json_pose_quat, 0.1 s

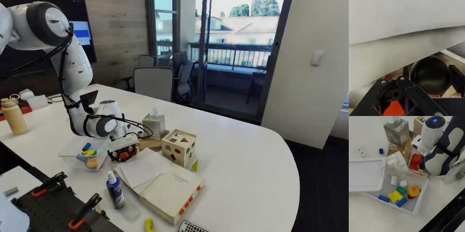R 503 67 37, 4 -10 -99, -83 55 -9, 58. Camera 8 -525 666, 77 45 -45, 50 -87 -1
{"arm": {"position": [0.503, 0.067, 0.037], "rotation": [0.007, 0.469, -0.881, 0.054], "gripper": 0.058}}

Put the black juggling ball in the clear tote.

{"arm": {"rotation": [0.007, 0.470, -0.881, 0.055], "gripper": 0.054}}
